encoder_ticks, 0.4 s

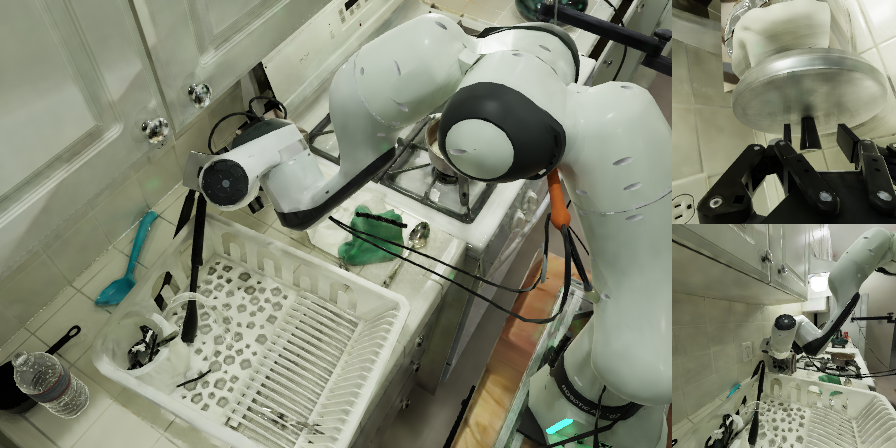R joints -6 37 8 -102 -77 143 -1, 729 -54 88, 42 -52 -74, -76 25 -60, 47. Camera 181 467 929, 31 -50 -81, -85 -52 0
1984,2464,2142,887,1170,3671,2039,47

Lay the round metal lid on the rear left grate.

1978,2484,2142,908,1170,3692,2036,7
